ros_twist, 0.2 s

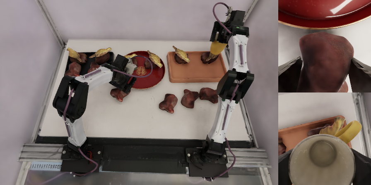R 592 -417 206, 73 -14 -67, -19 -98 0, 80. L 354 125 52, 32 -22 -92, -54 -84 2, 73. Camera -179 12 939, 50 2 -87, 3 -100 -1

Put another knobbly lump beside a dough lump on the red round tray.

right_twist: {linear: {x: 0.001, y: -0.033, z: -0.028}, angular: {x: 0.00, y: 0.01, z: -0.06}}
right_gripper: {position: 0.038}
left_twist: {linear: {x: 0.102, y: -0.042, z: 0.030}, angular: {x: -0.02, y: -0.01, z: 0.43}}
left_gripper: {position: 0.033}
